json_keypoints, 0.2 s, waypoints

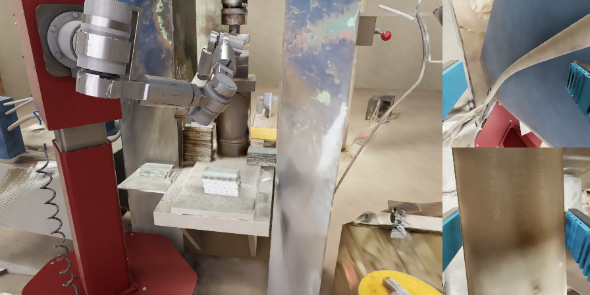R 388 45 228, 2 50 -86, 70 61 37, 69. L 255 454 475, 55 -4 -83, 47 -81 35, 74. Camera -160 -951 550, 52 77 -37, 83 -56 0
{"right": {"points": [385.5, -15.8, 331.2, 357.0, 17.7, 211.0, 419.8, 71.7, 244.3]}, "left": {"points": [188.5, 458.7, 574.9, 276.7, 415.8, 491.3, 232.9, 492.4, 458.7]}}

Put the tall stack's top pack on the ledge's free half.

{"right": {"points": [368.6, -29.2, 354.0, 351.9, 13.5, 240.5, 386.1, 43.2, 256.9]}}
